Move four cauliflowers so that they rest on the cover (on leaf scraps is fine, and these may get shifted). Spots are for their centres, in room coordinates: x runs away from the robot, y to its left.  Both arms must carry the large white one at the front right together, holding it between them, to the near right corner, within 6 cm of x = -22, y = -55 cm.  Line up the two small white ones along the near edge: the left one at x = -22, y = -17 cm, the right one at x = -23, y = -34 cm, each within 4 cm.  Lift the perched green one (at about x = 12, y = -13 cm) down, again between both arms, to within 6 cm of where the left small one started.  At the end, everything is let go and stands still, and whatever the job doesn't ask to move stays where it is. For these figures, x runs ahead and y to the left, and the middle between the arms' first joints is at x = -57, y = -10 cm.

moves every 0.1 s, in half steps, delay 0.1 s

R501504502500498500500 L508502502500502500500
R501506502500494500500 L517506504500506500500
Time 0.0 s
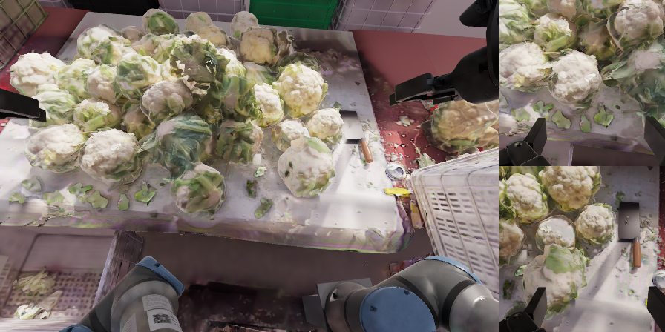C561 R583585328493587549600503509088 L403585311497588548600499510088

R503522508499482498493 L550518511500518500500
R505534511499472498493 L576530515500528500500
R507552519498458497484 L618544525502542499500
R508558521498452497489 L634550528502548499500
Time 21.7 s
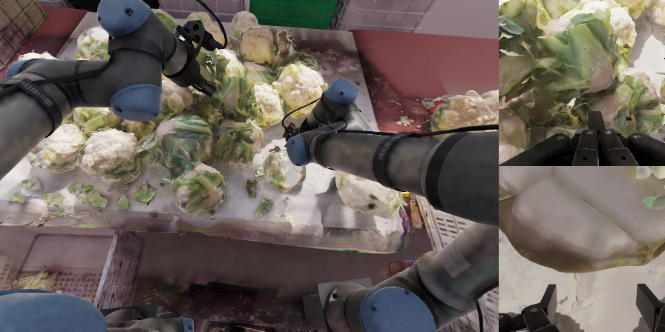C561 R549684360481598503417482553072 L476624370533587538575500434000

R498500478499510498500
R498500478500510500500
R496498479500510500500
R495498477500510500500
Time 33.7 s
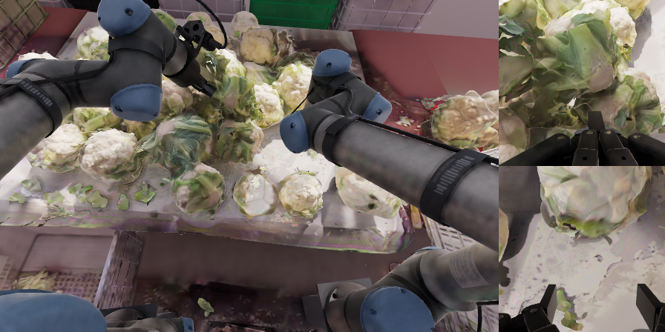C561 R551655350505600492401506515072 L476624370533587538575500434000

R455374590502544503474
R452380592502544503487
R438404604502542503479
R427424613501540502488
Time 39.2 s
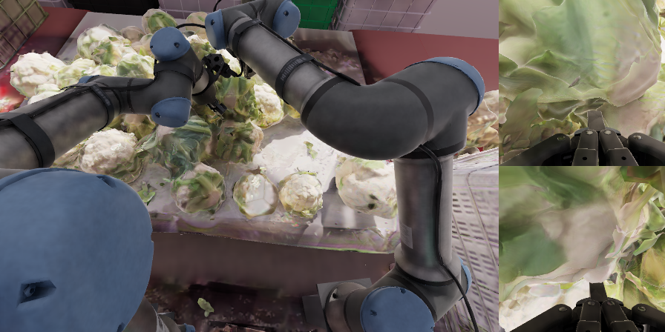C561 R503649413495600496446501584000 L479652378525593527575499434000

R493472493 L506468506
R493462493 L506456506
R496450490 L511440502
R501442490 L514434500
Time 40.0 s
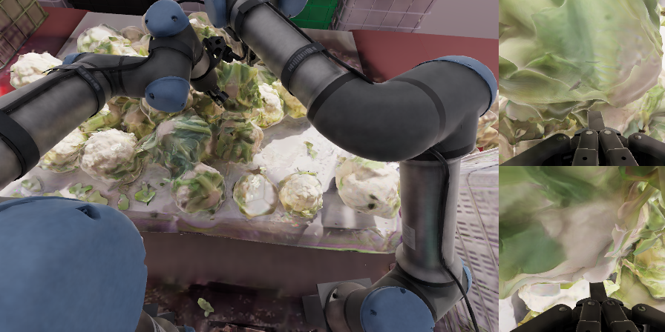C561 R506633411495600496446501584000 L482637376524593526575499434000

R496484493 L510476505
R493490493 L508482505
R493494493 L508486505
R493494493 L506486506
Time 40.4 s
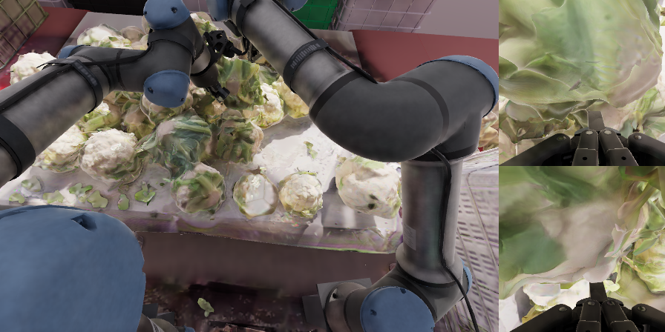C561 R506632411495600496446500584000 L482635376524593526575499434000

R493496493 L506488506
R493496493 L506488506
R493496493 L506488506
R491496494 L506488506
R491496494 L506488506
R493496493 L506488506
R493498493 L506488506
R491498494 L506488506
R491498494 L506488506
R496496490 L511488502
R501496490 L515486502
R519494481 L532484494
R532492475498502501500 L544482491
R549490469 L559482484503504498500
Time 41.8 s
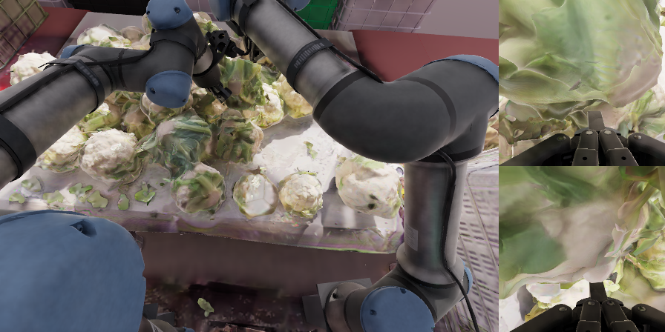C561 R510631410495600496446501584000 L486635375524593526575499434000

R551490468 L563480484503504498500
R558492465501502502500 L571484481503506498500
R562494463501504502500 L573484480504504500500
R569498459499506503500 L576488478504506500500
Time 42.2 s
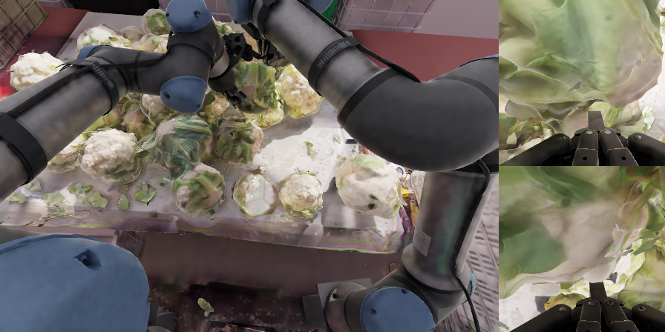C561 R521630404495600497448500586000 L496634370525593525573499432000

R576502459498506501500 L581492479503508498500
R577506458498506501500 L583498478503510498500
R578508455498508501500 L584502475503510498500
R576516456498508501500 L583510478503508498500
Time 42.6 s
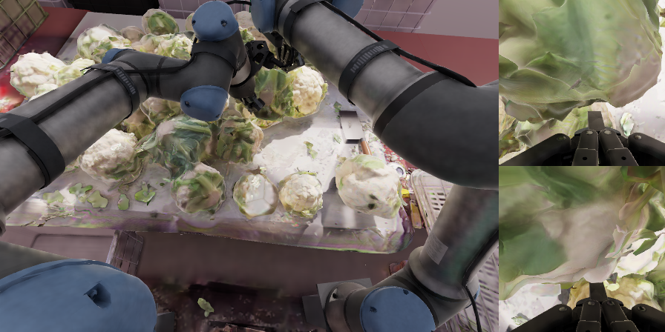C561 R534631399495600497452500587000 L508634365526593525570499429000

R576522456498510501500 L580518477503510498500
R573528458498508501500 L580522480503510498500
R575530457499510503500 L580524480503512498500
R569536459499510503500 L574530482502510499500
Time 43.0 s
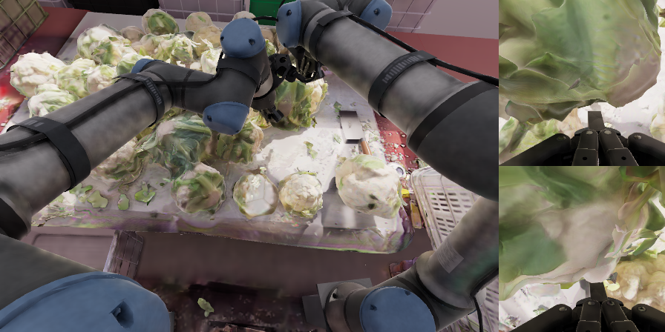C561 R551636391495600497458500591000 L523639359528593523565499424000

R563542462499510503500 L569538485502510499500
R500500500500500500500 L500500500500500500500
R500500500500500500500 L500500500
R488492503 L451478505500494500500
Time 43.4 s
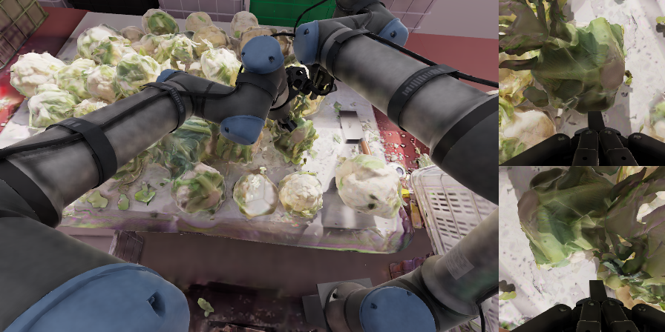C561 R555638389494600498460500592000 L525641359529593523564499423000

R512516485 L491498496
hold
hold
hold
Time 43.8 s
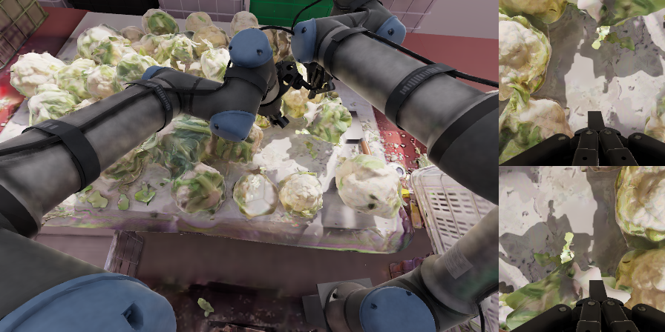C561 R557640387494600497461501592000 L524641358529593523564499423000

hold
hold
hold
hold
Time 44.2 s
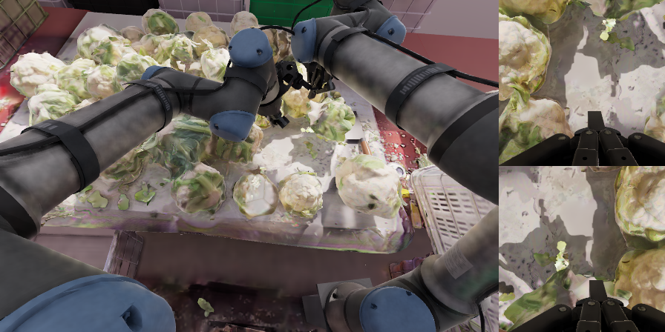C561 R557640387493600497461500592000 L524640358529593523564499423000

hold
R507500503 L506500501
R513498506498498501500 L514502503500498500500
R536498520498494504500 L539504509502496499500
R555498531495492508500 L560508512503492498500
R575498543496490509500 L579508516505492497500
R581498546494488509500 L587508518506490494500
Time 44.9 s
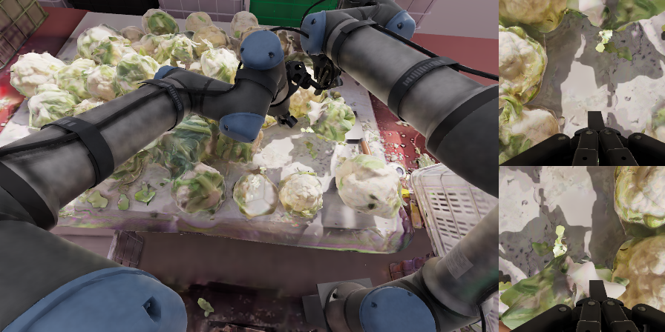C561 R565639392490599495457500590000 L533641360529592526567500426000

R583502549494488509500 L593510519506490494500
R582504550494488509500 L593510519506490494500
R580508551495488510500 L592510517505490497500
R579512554495488510500 L590510519505490497500
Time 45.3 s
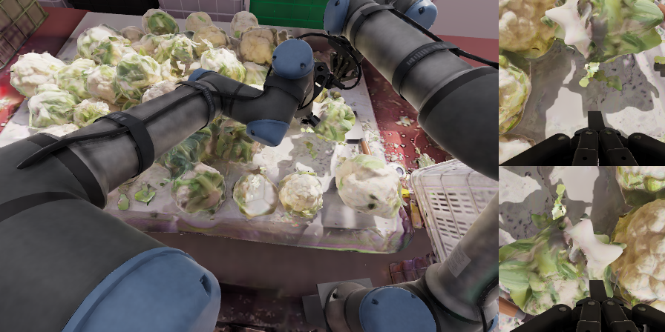C561 R580639401485598491450500587000 L549642363531590531572500430000

R576514551494490509500 L586510516505490497500
R568514547495490508500 L579510516505492497500
R545510530496492505500 L554508511503494498500
R528508518498496504500 L533506507
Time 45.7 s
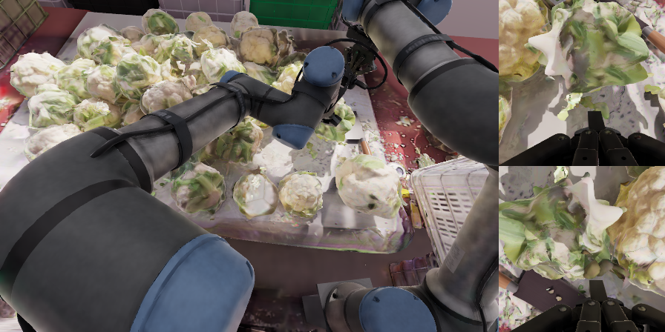C561 R593641410481597487445500583000 L563643366531588536576500434000

R509504506 L514504503
R504502502 L508502502
L503504501
hold
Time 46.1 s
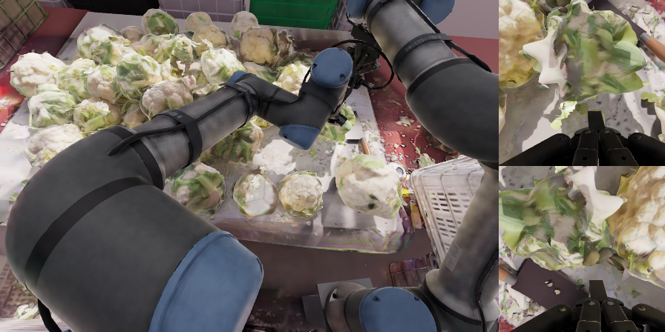C561 R594641411480597487445500583000 L565643366531588536576500435000

hold
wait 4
R503512498500496500514 L500508500500500500514
R508520497498494501500 L503518501
R517546496498488504516 L506542501500496500518
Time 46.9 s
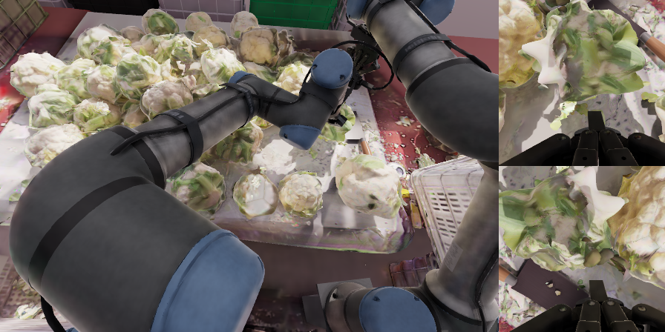C561 R594643410480597486443500582012 L565645366531588536576500435012

R525564494496484505505 L508564502498492501506
R530580491496480505516 L509578504498490501519
R531582490496480505514 L509578504498490501515
R528584492496482505523 L508578505498492501525
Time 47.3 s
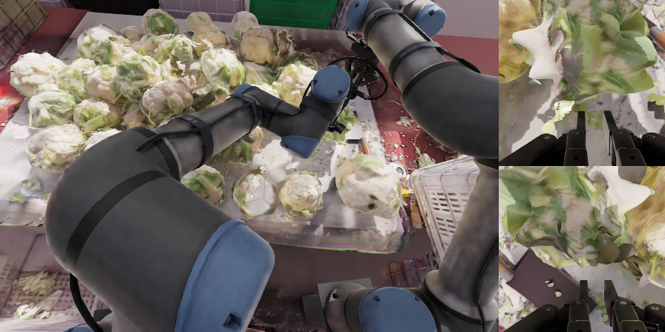C561 R599656409479596481434500575026 L567657367528589537579500439031

R523584492498482504514 L508580505498492501512
R512582492499488503510 L507580507500496500511
R505578492 L507580507
R498572494 L507574507
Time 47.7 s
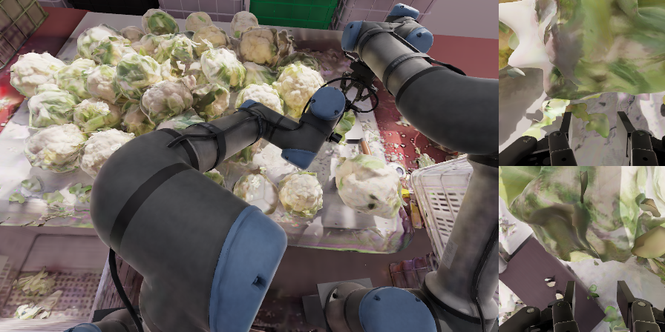C561 R601671407479595478428500569040 L568671368527589538581500441044

R496568493 L507572507
R494558494 L508558509
R491548494 L509548513
R491530494 L511530517
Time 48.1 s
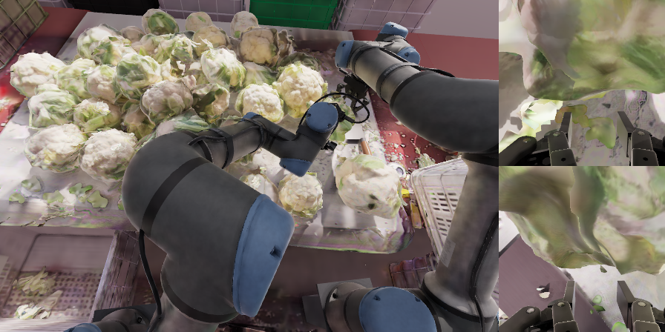C561 R600680406478595478428500569040 L569681370527589537581500441044

R489520490 L511522517
R488508489 L514506517
R488498489 L512500516
R490490492 L511494514
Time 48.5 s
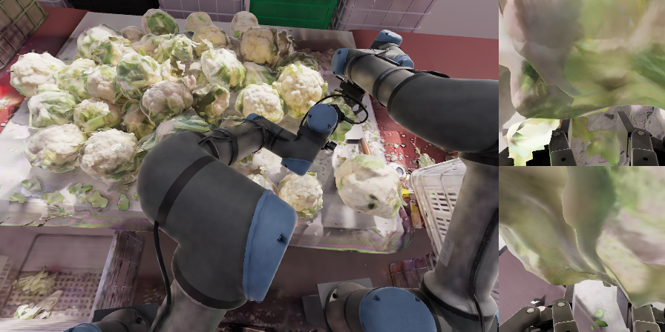C561 R598684404478595478428500569040 L572684373527589537581500441044

R491488494 L508494512
R493490497 L504496507
R496492498 L502496503
R496492498 L502496503
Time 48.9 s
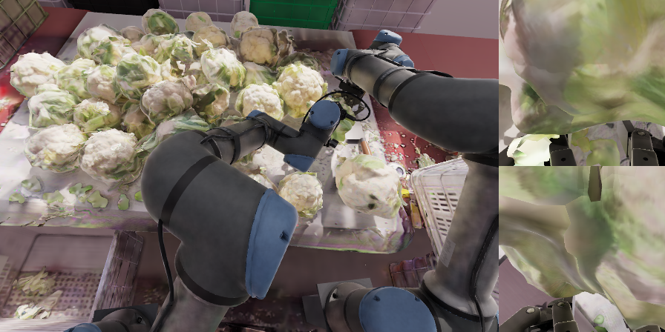C561 R597684403479595478428500569040 L573684374527589537581500441044

R497494499 L502496503
R496494500 L502496503
R496494500 L502496503
R496494500 L502496503
R496494500 L502496503
R496494500 L504496502
R496494500 L504496502
R496494500 L504496502
R496494500 L504496502
R496494500 L504496502
R496494500 L503496501
R496494500 L503496501
R496492500 L503494501
R496490500 L503492501
R496486500 L503486501
R494482502 L503482501
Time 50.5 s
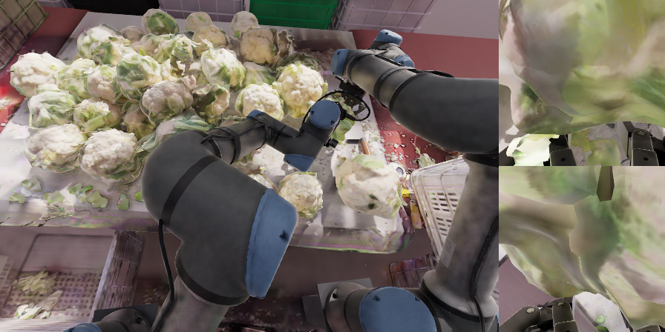C561 R598683403479595478428500569040 L573684375526589537581501441044

R494478502 L504476502
R494476502 L504472502
R494472499 L504470502
R495472496 L506466501
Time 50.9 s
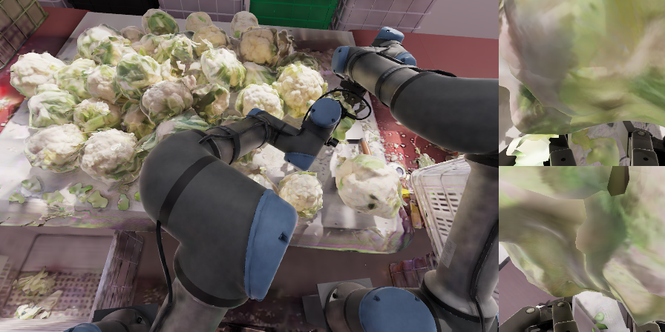C561 R598680403479595478428500569040 L572682374526589537581500441044

R495470496 L504464500
R495470496 L506462498
R494468494 L507462496
R494468494 L507464496
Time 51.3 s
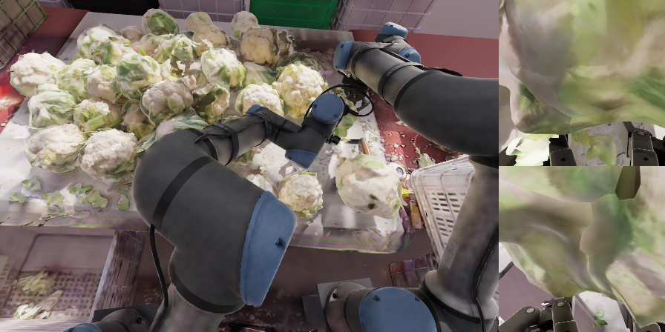C561 R598676402479595478428500569040 L572678374526589537581500442044

R494474494 L505470497
R493480497 L506476498
R493488497 L506484498
R494492499 L506486498
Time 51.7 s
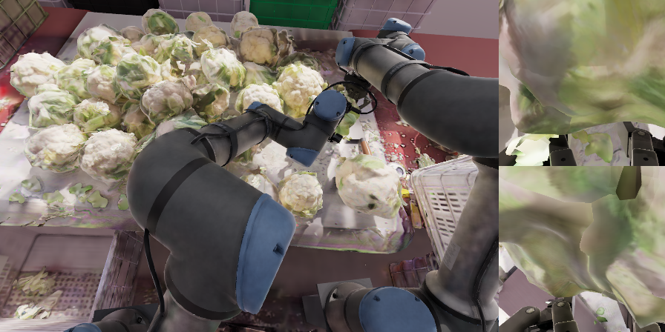C561 R598674401479595478428500569040 L572675373526589537581500442044

R494492499 L506488501
R494492499 L506488501
R494494499 L506488501
R494494499 L506488501
R493494500 L506488501
R493494500 L506488501
R494494499 L506488501
R494494499 L506488501
R494494499 L506488501
R493494500 L506488501
R493494500 L506488501
R492494498 L504488500
R491494496 L502488496
R484494489 L495488492
R477492486 L489488486
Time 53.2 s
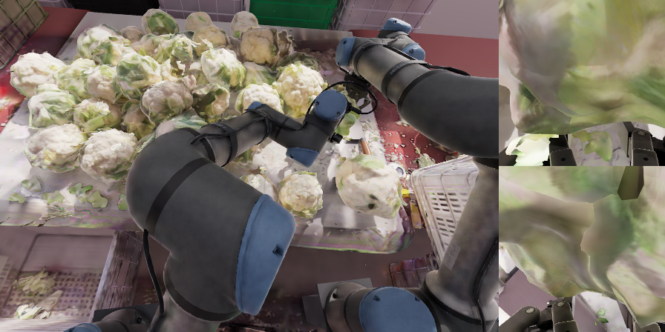C561 R597674401479595478428500569040 L572675373526589537581501442044

R471492481500502500500 L482488483
R467492478 L477488482501502497500
R462494474498504501500 L471490481
R459494474 L467490478502504499500
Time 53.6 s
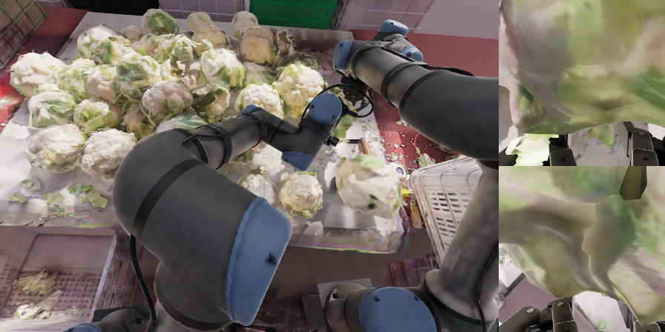C561 R593674397479595478429501570040 L568675369526589536581500441044

R458494475501504502500 L465490479
R455496474 L464490478502506499500
R454496477501504502500 L464492480
R454496477 L463492483501506497500
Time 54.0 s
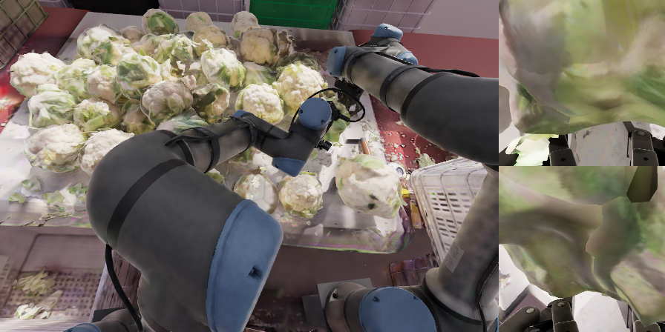C561 R587674392479595479430501572040 L560675365527590535579500439044

R455496481499506503500 L463492486
R452498481 L461494487503506498500
R452500483501506502500 L461496487
R453500482 L462496489503506498500
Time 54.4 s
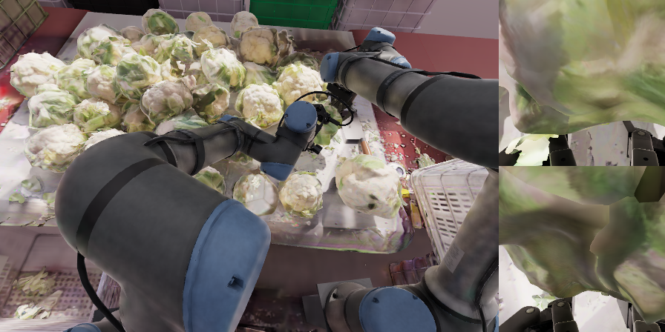C561 R581674389478595479432501574040 L554676362528589535578500437044

R457502485 L466498491
R458504486501502502500 L467500493
R459506488 L470502493
R459506488501504502500 L468502494502504499500
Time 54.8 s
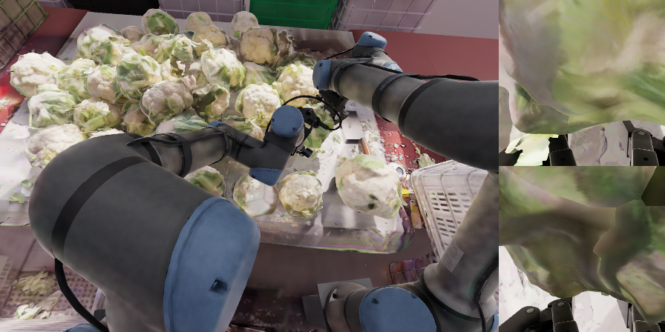C561 R573676386478595480434500575040 L546678360529589535577500436044

R463508490 L472502494
R466510491 L475504494
R471510495 L483506496
R476514496 L487510499
